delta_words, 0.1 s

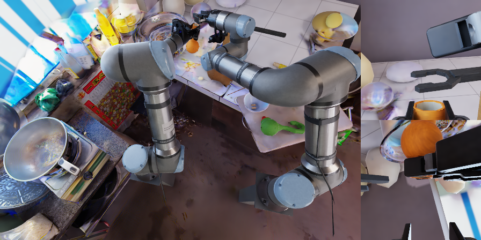R 22 623 862, -60 29 75, -80 -23 -55, 46. L 6 701 873, 58 21 79, 80 3 -60, 34. Camera 973, -10 91 41, 99 11 0

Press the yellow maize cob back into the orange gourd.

R right 6 down 3 near 1 tipnear 1 cw 1 L right 0 close 34
